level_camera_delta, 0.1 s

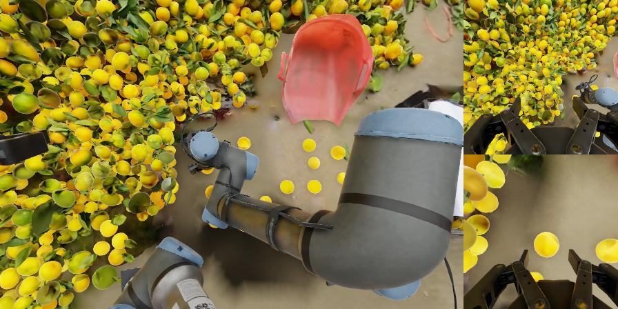R -26 884 147, 0 100 -1, 87 0 50, 70. L -303 351 94, -6 87 48, 99 0 13, 88. Camera 958, 8 97 21, 100 -8 0

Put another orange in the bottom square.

R500516500500500500501
